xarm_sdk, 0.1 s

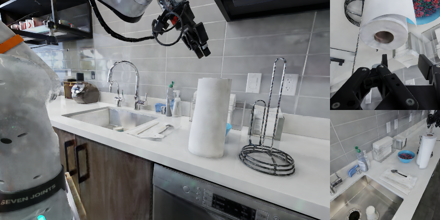R 504 -45 536, 52 -31 -80, 45 89 -5, 51. Camera 19 -429 460, 62 75 -21, 78 -63 3
arm.set_servo_cartesian([504.0, -44.6, 535.7, -176.6, 36.7, 155.0])
arm.set_gripper_position(489)

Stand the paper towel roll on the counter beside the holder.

finish()
